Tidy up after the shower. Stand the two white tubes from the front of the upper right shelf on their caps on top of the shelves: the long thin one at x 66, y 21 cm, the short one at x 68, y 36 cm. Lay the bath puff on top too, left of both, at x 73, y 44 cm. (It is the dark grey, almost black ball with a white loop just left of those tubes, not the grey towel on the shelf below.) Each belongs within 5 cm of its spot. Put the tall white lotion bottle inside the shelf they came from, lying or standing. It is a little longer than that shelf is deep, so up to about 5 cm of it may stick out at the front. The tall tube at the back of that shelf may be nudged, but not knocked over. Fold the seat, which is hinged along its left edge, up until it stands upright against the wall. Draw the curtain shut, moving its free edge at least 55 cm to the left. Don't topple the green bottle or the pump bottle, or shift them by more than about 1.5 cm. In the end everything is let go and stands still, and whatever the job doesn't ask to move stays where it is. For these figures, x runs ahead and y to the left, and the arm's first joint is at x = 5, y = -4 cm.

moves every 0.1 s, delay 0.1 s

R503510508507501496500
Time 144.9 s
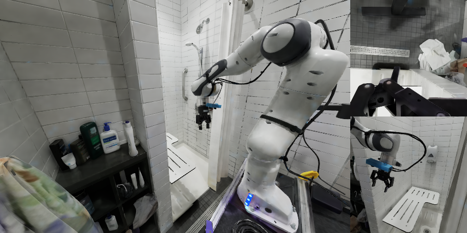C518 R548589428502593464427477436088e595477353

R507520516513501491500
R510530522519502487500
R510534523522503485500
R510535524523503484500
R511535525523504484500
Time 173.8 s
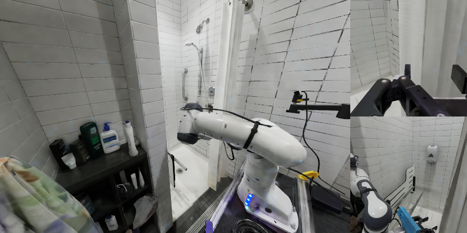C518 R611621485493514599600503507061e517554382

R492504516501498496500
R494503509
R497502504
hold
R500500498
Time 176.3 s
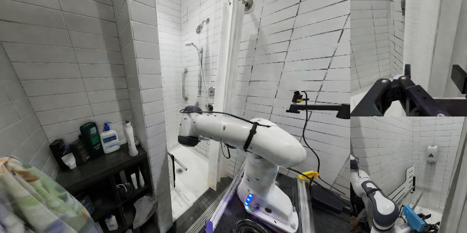C518 R608622494491512599600500509061e517558383

R501507529497499499500
R501508524496499498495
R502509521496499498495
R501508520497499498500
R501508519497499498500
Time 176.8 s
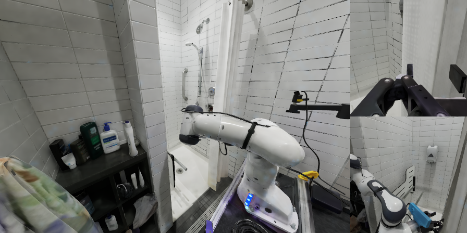C518 R608623502492511599600501508055e519558387

R501509518497498498500
R501509518496498498500
R501509518496499498500
R501508516496499498500
R500508513496499498500
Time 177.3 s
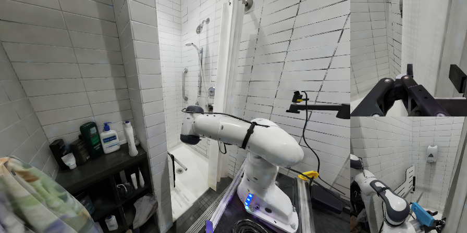C518 R608623507492511599600501508055e520559389

R500508510496499498500
R500508507496499498500
R501508506497499498500
R501507506497499498460
R501507506497499498460
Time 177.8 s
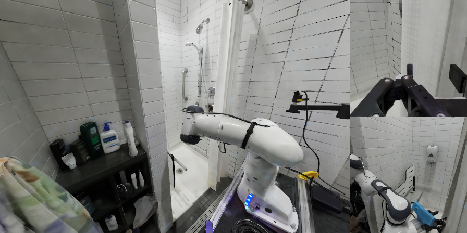C518 R607623508492511599600501508054e521560390

R500507506497498499460
R500505504498499500460
R500503502498499501466
R501501501499500501475
R500499500500500501484
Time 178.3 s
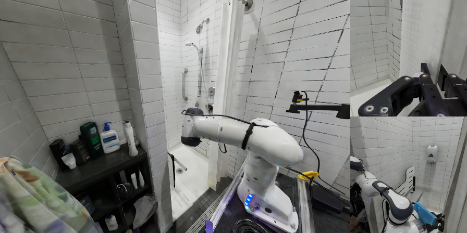C518 R608625510491514599600499509012e521562390

R500499499500500501493
R501499498
R501499498
R502499498
R502499498
R502499498
R502499498
R502499498
R502499498
R501499499
